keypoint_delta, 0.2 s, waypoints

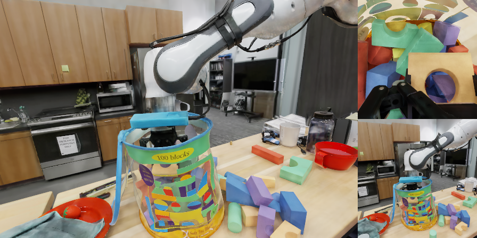R -56 274 436, 0 98 -19, -100 2 8, 70. Camera 437, -2 27 96, 100 7 0

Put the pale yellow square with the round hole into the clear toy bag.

R492512495514502497478498500
